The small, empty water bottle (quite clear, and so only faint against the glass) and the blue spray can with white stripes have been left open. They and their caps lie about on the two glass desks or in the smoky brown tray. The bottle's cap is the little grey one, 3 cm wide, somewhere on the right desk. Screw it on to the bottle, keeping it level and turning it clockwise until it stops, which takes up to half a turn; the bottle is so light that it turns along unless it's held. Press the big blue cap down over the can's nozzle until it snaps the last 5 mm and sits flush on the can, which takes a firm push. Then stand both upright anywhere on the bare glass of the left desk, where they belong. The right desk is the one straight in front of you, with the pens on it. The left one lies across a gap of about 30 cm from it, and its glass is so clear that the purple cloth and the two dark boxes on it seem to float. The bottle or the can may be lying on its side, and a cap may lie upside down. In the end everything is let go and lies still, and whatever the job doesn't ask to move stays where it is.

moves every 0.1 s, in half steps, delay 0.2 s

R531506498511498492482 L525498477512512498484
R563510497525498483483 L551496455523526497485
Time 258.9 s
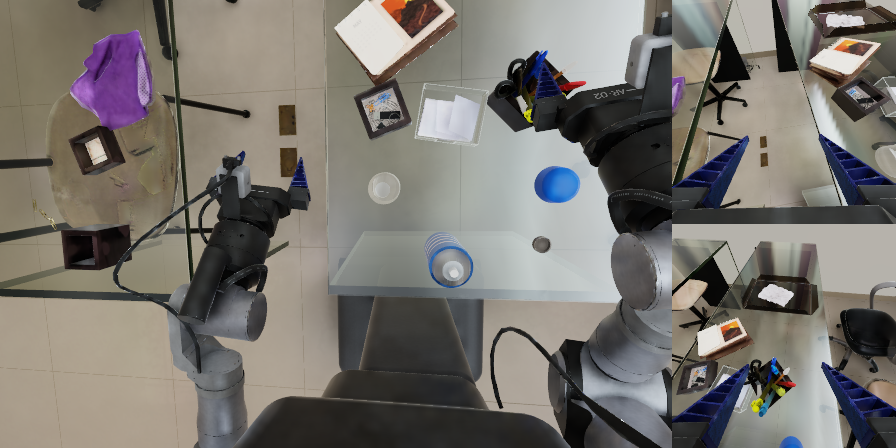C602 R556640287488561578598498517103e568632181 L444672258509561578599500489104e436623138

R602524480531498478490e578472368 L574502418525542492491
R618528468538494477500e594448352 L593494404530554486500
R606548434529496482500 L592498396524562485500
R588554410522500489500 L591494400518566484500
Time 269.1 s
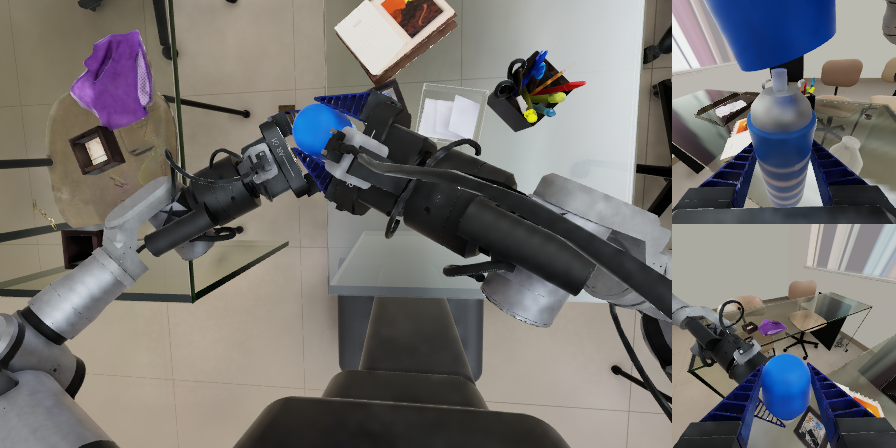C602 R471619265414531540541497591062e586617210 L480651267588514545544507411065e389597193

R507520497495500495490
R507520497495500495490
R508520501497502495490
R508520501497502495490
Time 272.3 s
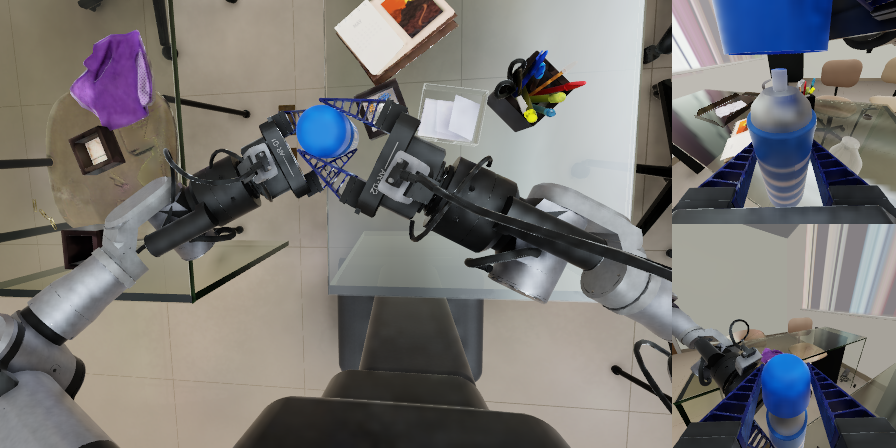C602 R472618264410495542542498591062e594618200 L480651267588513545545507411065e389597193

R500514500
R498516500
R500514500
R502518500
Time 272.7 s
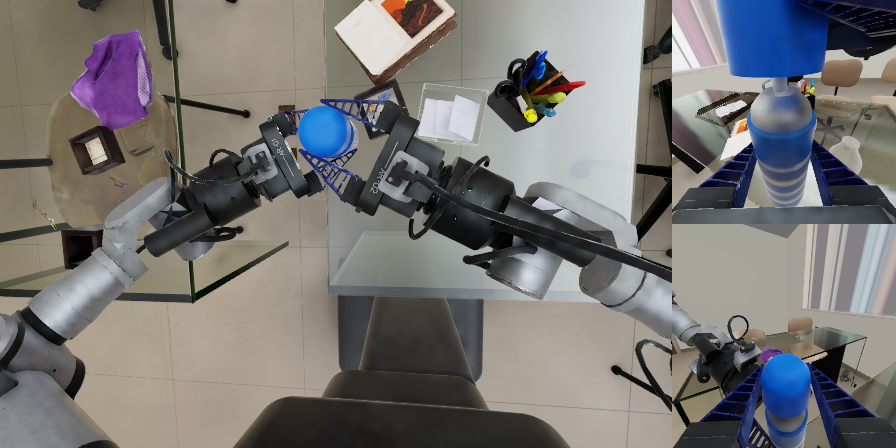C602 R472620265410494542542498591062e594617200 L480651267588514545545507411065e389596193

R500520500
R500516502
R500514502
R500514502
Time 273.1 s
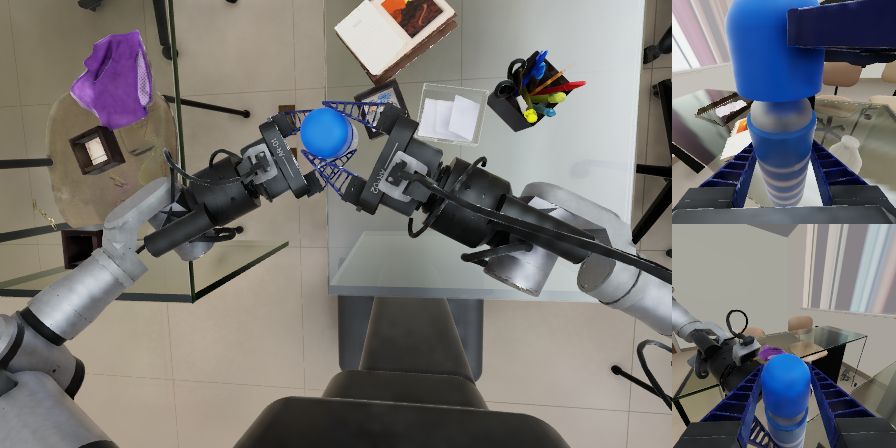C602 R472624265409495542542498591062e594617201 L480651267588514545545507411065e389596193

R500512500
R502510500
R502512500
R500518500
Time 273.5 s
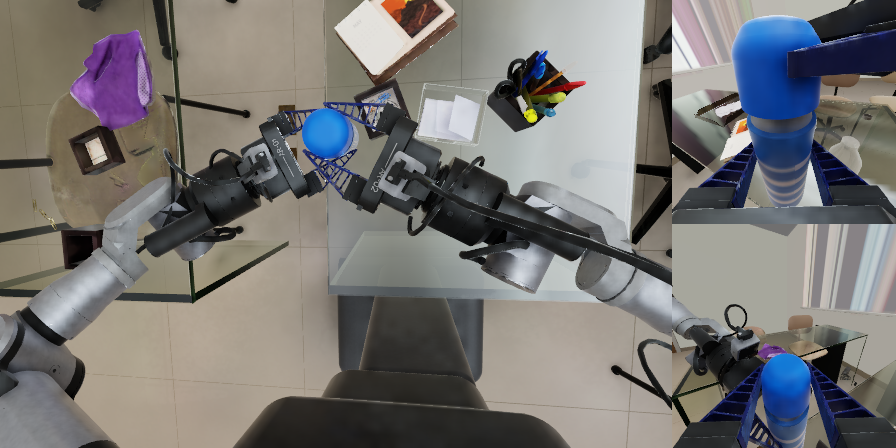C602 R472626265409495542542498591062e594617202 L480651267588514545545507411065e389596193

R500518502
R500516502
R500520500
R500524500
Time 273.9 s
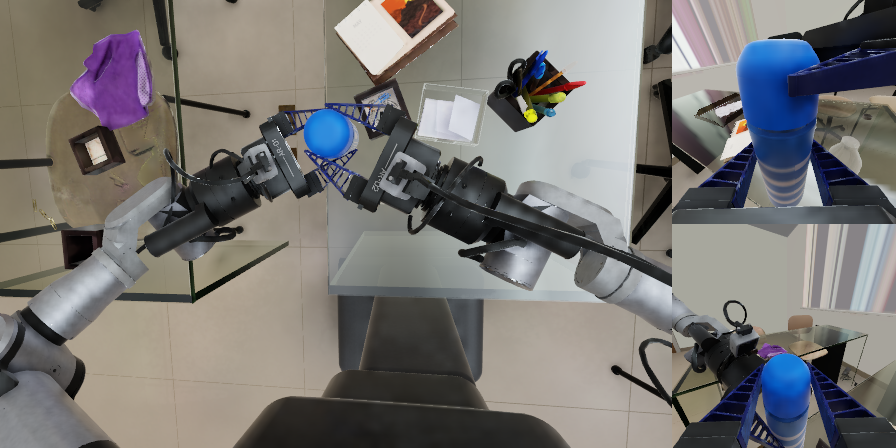C602 R472628265410494542542497591062e594616202 L480651267588514545544507411065e389597193

R502528498
R504530499495500495490 L502496500
R507534497491500491490 L502496500
R507538497489500490490 L502494500
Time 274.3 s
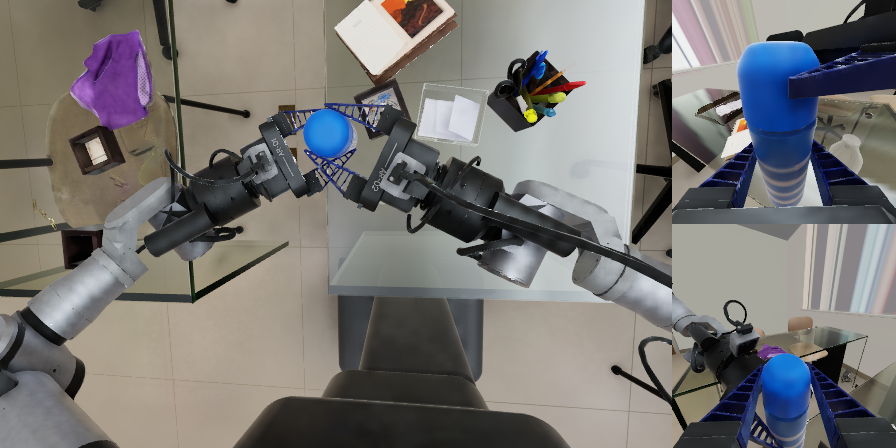C602 R472629265410492542542498591062e593616203 L480652267588514545545507411065e389596193

R507536497493500493490 L502496502
R507540497495500493490 L502496502
R507546497497500493490 L502496502
R508550497495500493490 L502496502
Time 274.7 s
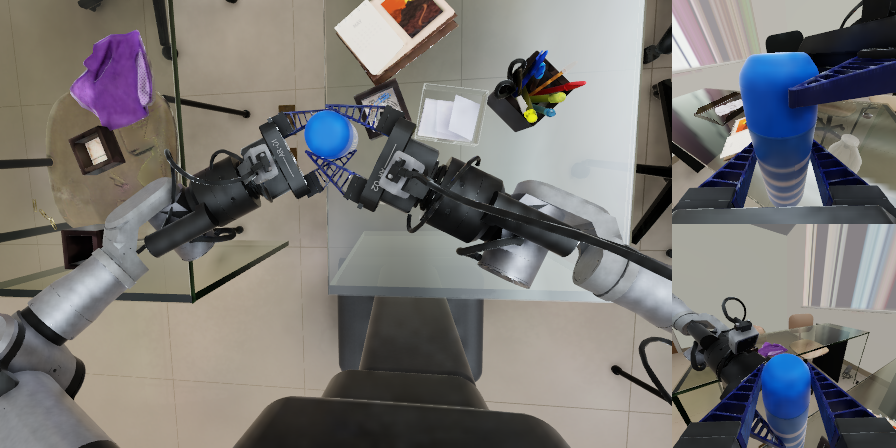C602 R471630265409495542542499591062e593616203 L480652267588514545545507411065e389597193

R508556497493500491490 L502494502
R500500500500500500490 L502494500
R500500500 L504492501
R502506498 L502496500
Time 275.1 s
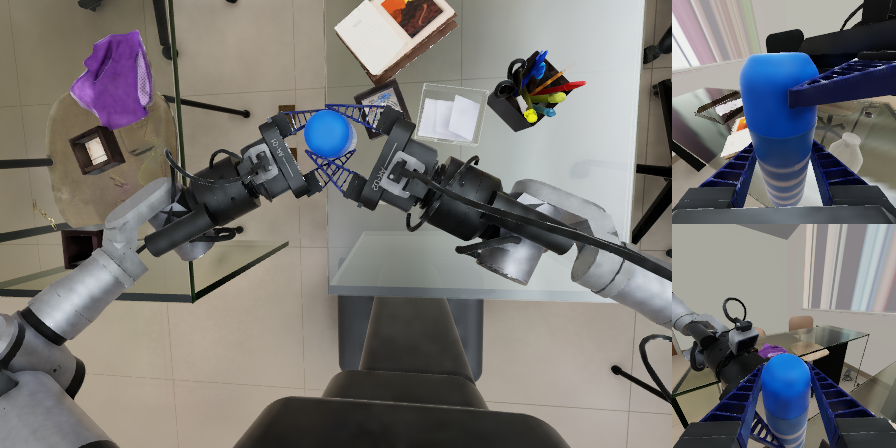C602 R471631265409492542542498591062e593616204 L480652267588515545545507411065e389597193

R503512496 L501504496
R503512496 L501504496
R505510497 L500506498
R505510497 L500506498
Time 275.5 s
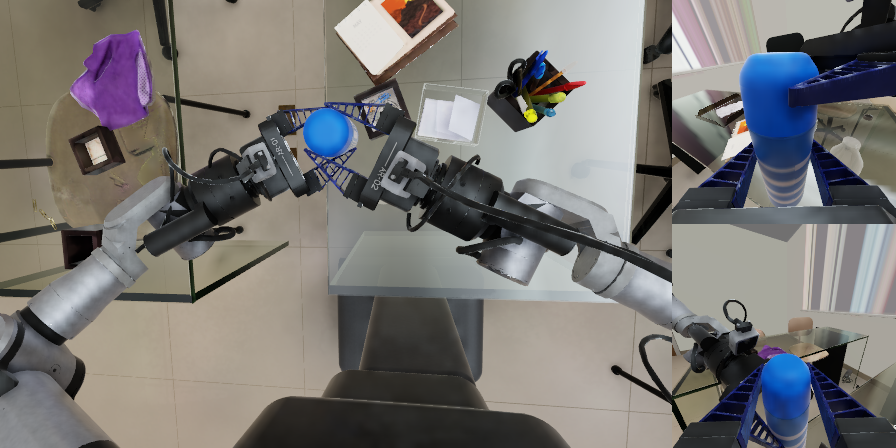C602 R471629265410491542542498591062e593616204 L480651267588513545545507411065e389596193

R505512497 L498508498
R503508496 L498508498
R502502498 L498508498
L496508499
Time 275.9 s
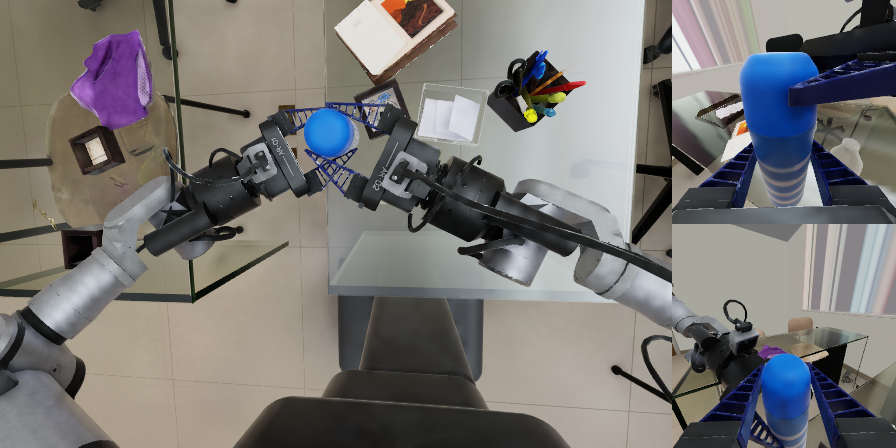C602 R472629265410492542542498591062e594616204 L481650267588513545544507411065e389597193

L496508499
L496506499
L496506499
L496506499
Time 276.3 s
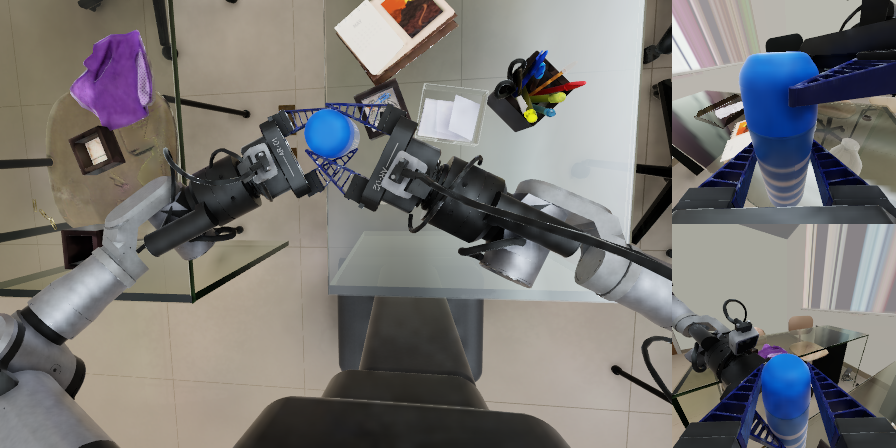C602 R472629265409493542542498591062e594616203 L481651267588513545544507411065e389597193

L498504500
L498504502
L498504502
L498502502
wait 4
R500500500500500500523
R500500500500500500523
R500500500500500500519
L505496497
